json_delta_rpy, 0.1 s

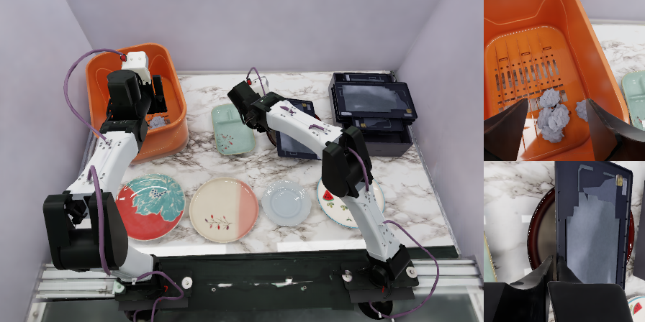R 473 -55 80, 65 -35 -68, -1 -90 45, 7. L 477 312 225, 94 2 -35, 2 -100 1, 65. Camera -102 76 851, 49 -2 -87, -4 -100 0

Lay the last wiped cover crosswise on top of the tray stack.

{"right": {"position": {"x": -0.6, "y": -0.5, "z": -0.7}, "rotation": {"roll": -0.2, "pitch": 0.5, "yaw": 0.1}, "grip": 0.00}}
